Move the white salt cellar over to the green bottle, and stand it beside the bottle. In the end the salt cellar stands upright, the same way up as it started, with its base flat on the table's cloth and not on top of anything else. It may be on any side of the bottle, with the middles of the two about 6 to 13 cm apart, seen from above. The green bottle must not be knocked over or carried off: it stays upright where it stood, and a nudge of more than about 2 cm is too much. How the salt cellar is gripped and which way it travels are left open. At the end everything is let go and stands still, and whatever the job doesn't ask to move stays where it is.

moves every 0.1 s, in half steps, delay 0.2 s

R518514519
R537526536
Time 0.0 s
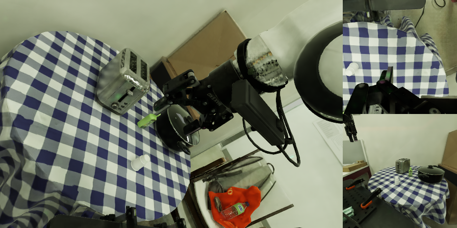C526 R557555332496600501401496483088e634460241

R573550574
R602570605
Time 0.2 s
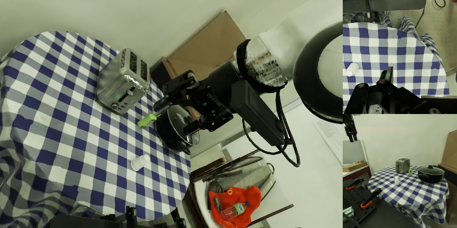C526 R558556333496600501401496484088e633460241

R621586625
R627596631500498497500
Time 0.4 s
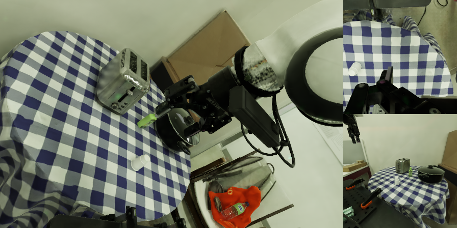C526 R564560339496600501401496484088e632459243

R625602629
R621608628
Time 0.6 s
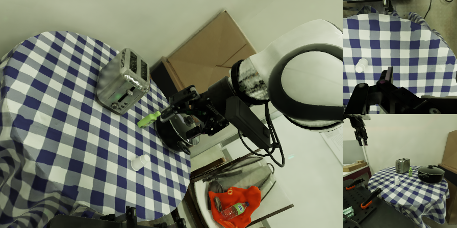C526 R574567348496600502401496485088e629457249

R617616626497496497500
R614622623497496497500
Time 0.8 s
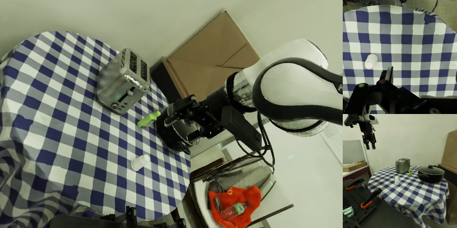C526 R584574357497600502401497485088e625454258

R606634623496496496500
R599642622
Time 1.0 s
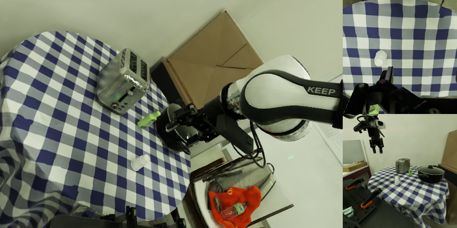C526 R593583365498600502401498485088e623452270

R585656613
R575666602
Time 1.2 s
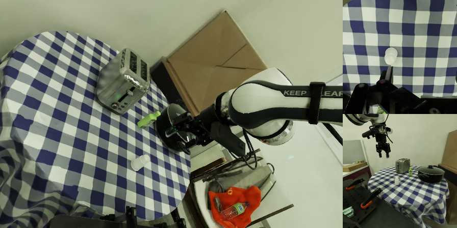C526 R601592372499600501401499485088e622452284

R554660581
R538652563499496499500
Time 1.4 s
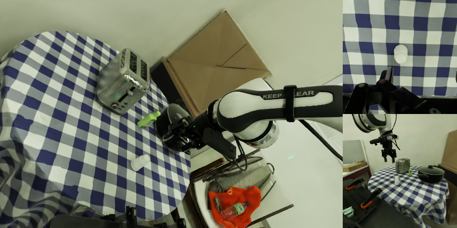C526 R608603379499600501401499485088e622455299

R521624546
R510598537
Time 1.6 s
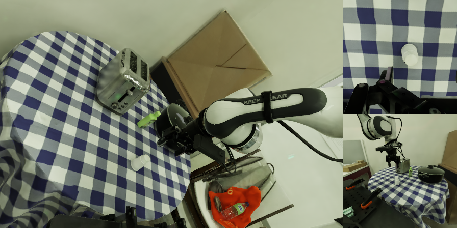C526 R611615382499600499401499485088e622460312

R506558530
R504528527
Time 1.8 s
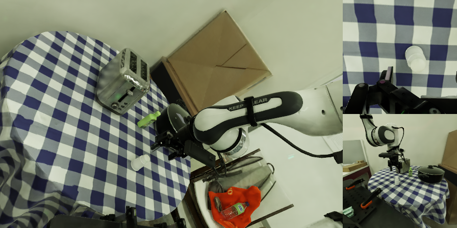C526 R612624383499600498401499484088e622464321

R504508524
R504498521
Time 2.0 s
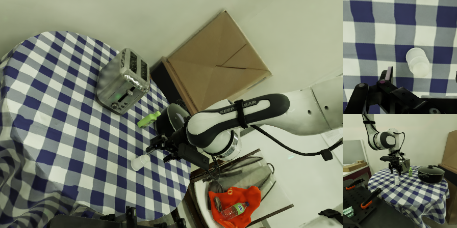C526 R612627384499600498401499484088e622467325

R505496517
R507496516
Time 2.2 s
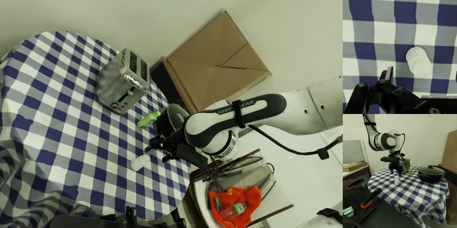C526 R612628385499600498401499484088e622468326

R505498511
R503498509
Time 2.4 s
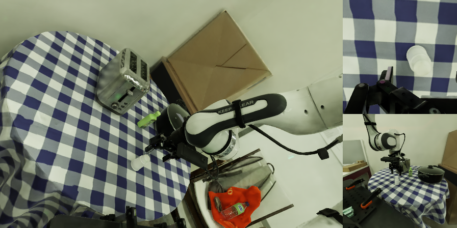C526 R612627386499600499401499483088e622468326

hold
hold
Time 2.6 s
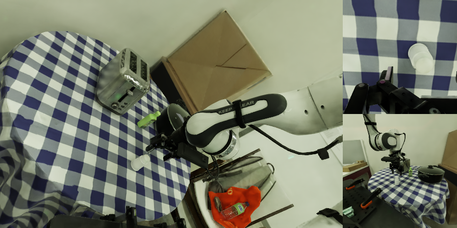C526 R613627387499600500401499483088e622468326

hold
hold
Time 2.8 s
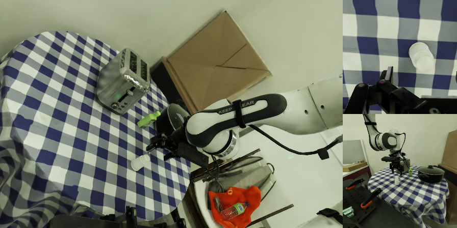C526 R613627387499600500401499483088e622468326

hold
hold
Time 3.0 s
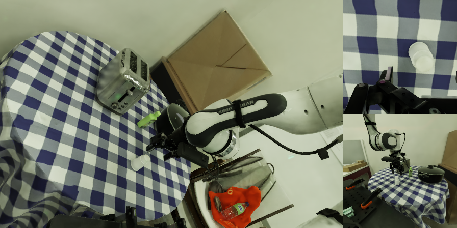C526 R612627387499600500402499483088e622468326

R492524500
R484544501
R484574501
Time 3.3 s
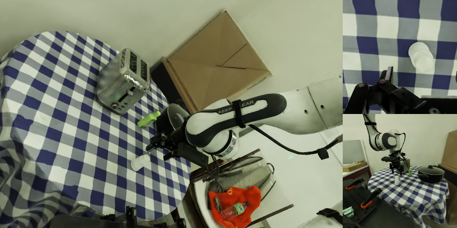C526 R612627387499600500402500483088e621468326

R486596502
R493594504
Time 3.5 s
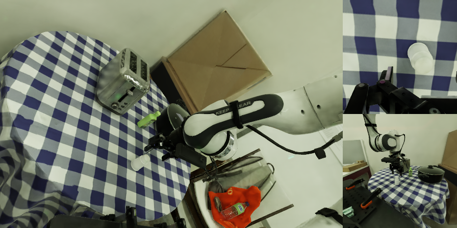C526 R611631387499600500402499482088e620470329

R497584506
R498556507
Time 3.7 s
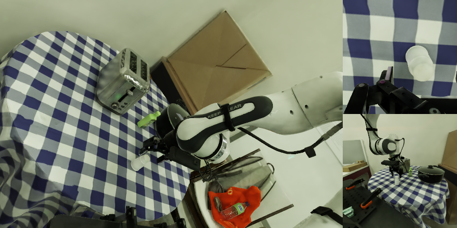C526 R610638386499600500402499482088e619475334

R498530507
R498512507501504499460
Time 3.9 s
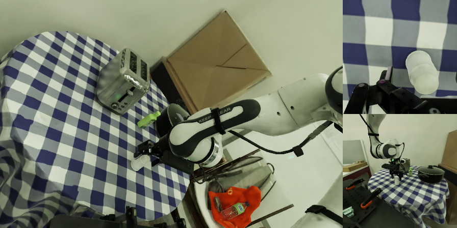C526 R611644386499600500402499482088e619479338

R497502506501504499460
R496500504500502500460
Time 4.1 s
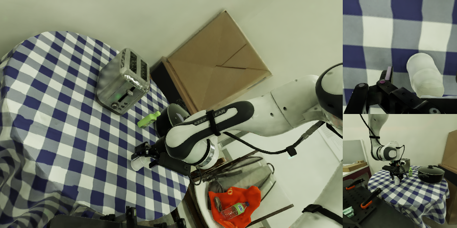C526 R611645386500600500402500482085e618481339

R496500501500502500460
R497500500500502500460
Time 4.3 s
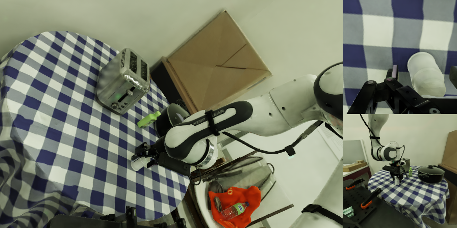C526 R611645387500600500402500482064e618481340

R497500500500504500460
R497498500500504500460
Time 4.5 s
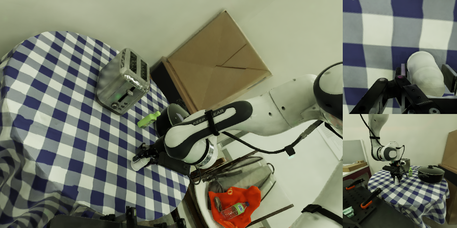C526 R611645387500600500402500482043e618481340

R499498499500502500460
R499478499500502500460
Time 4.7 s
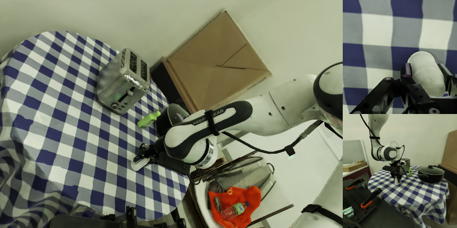C526 R610645387500600500401500483042e618481340

R500460500500500500460
R500436500
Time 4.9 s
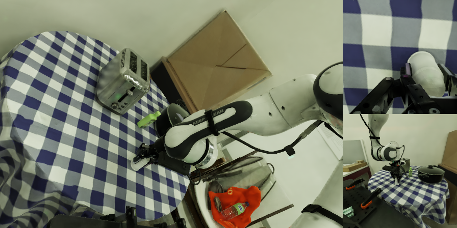C526 R610645387500600500401500483042e618481340

R500414497
R502424487
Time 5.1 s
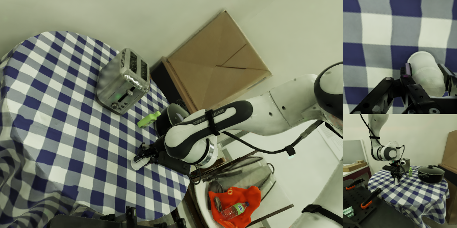C526 R610644388500600501401500483042e618480339

R502440479
R499462473
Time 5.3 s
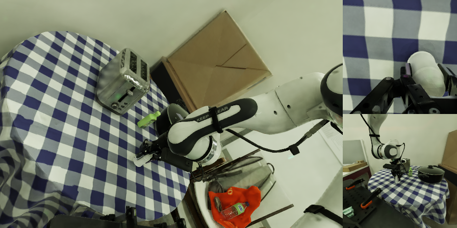C526 R610639390500600502401500483042e618477336

R501476472
R499482473
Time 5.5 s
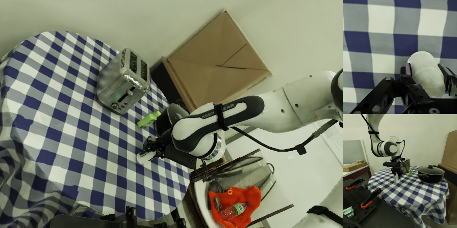C526 R610636390500600502401501483042e618475334

R499482476
R499482482
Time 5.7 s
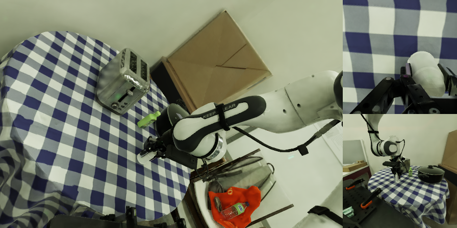C526 R610636389500600502401501483042e618475334

R499484490
R500490494
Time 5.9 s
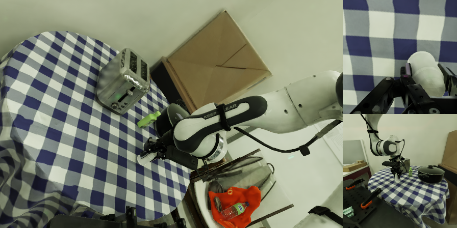C526 R610635388500600501401501483042e618474333

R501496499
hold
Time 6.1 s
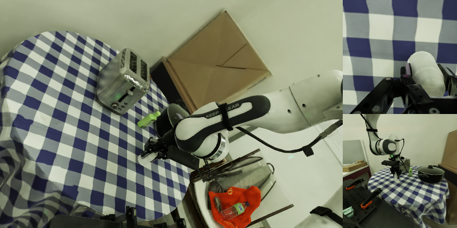C526 R610634387500600500401500483042e619472331

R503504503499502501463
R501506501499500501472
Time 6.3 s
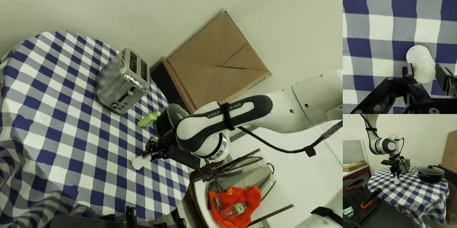C526 R610633387500600500401500483028e619472331

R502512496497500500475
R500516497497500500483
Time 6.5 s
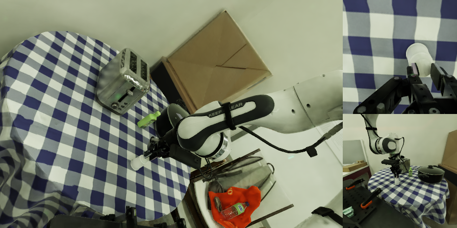C526 R610632387500600501401500484018e619471330

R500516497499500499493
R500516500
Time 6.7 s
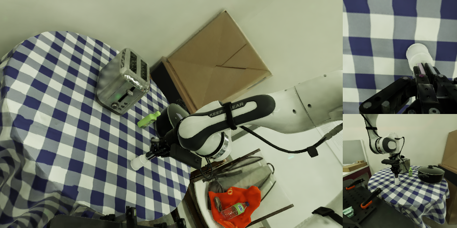C526 R610632387500600500401500484000e620471330

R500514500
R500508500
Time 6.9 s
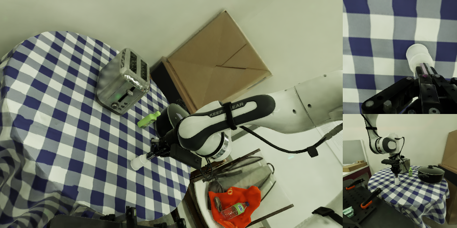C526 R610632387500600500401500484000e620471330

R500502500
R500502500499500499540
R500502500499500499540
R499504499499500499540
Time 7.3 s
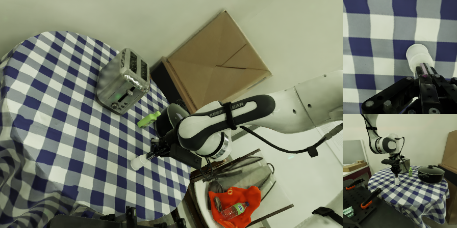C526 R610632387500600500401500484003e620471330

R499504499499500499540
R500504500500500500540
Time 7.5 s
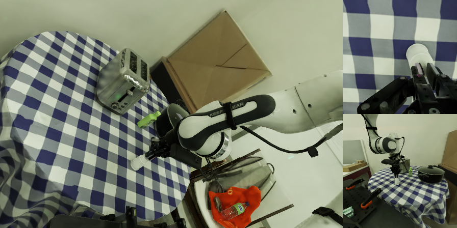C526 R610632387500600500401500484023e620471330

R499502501500500500540
R499502501500500500532
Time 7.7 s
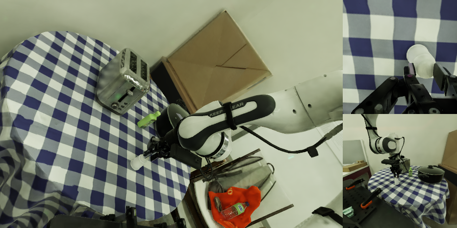C526 R610632387500600500401500484043e620471330

R500498506500500500522
R498492510503500500513
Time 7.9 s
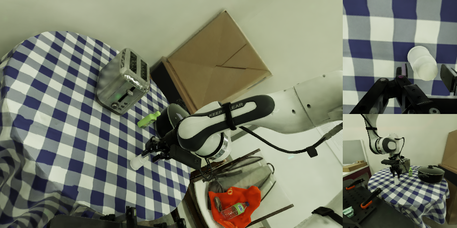C526 R610634386500600499401500484062e619472331

R500488514
R500490511
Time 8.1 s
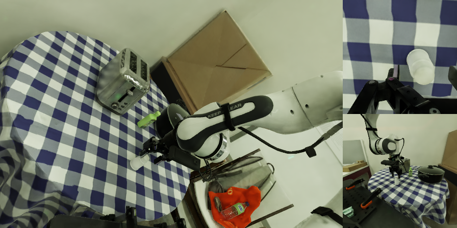C526 R610634385500600499401500484075e619472331

R500490508
R501492504
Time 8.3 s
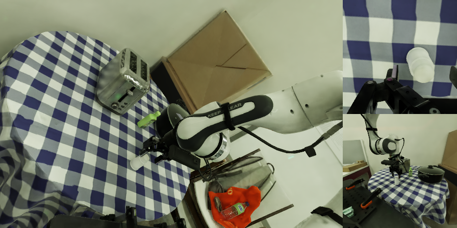C526 R610634386500600499401500483075e619472331

R501494501
R501494499
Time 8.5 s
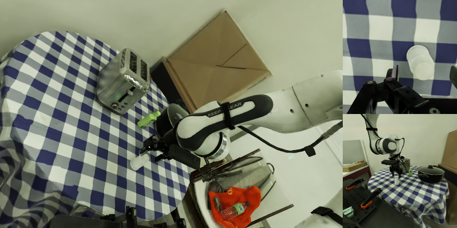C526 R610633387500600500401500484075e619472331

R501494499
R501496499
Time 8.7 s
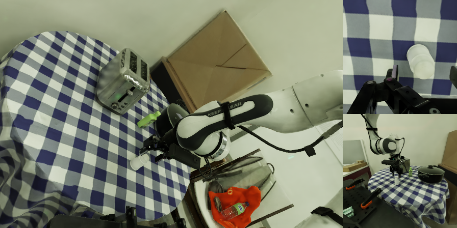C526 R610633387500600500401500484075e619472331

R500516497
R500536494
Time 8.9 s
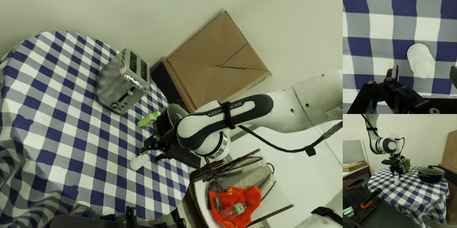C526 R610633388500600500401500484075e619472331

R499560496
R497582497
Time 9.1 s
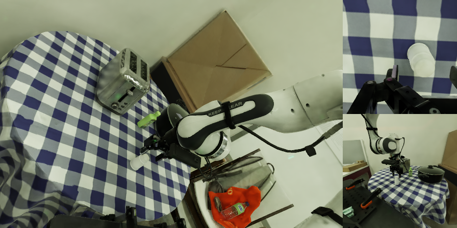C526 R610633387500600500401500484075e619472331

R497584500
R497580506
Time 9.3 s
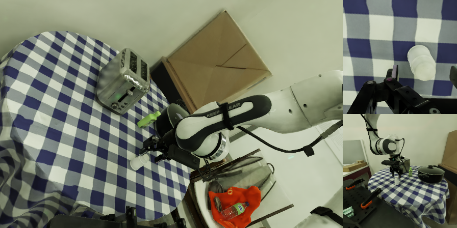C526 R610636386500600500401500484075e619474333

R497560511500500500460
R497542514501500501460
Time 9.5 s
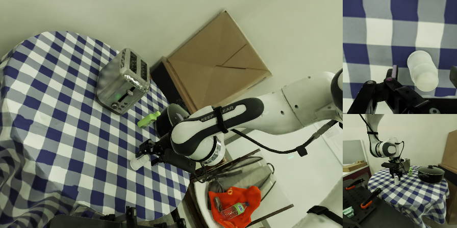C526 R610641385500600499401500483075e618477336

R497528514501500501460
R497520511501500501460
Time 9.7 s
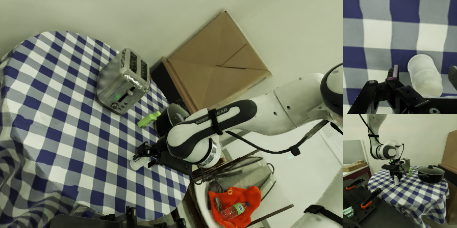C526 R610644386500600499401500483061e618479338

R497518508501500501460
R498518507501500501460
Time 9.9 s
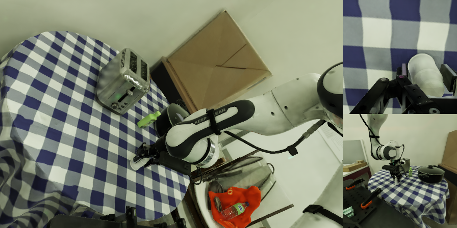C526 R610644386500600499401500483041e617480339

R497518506501500501460
R498518504500500500460
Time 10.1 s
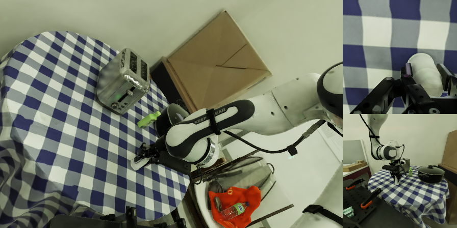C526 R610644387500600500401500483041e617480339

R498518504
R497518503
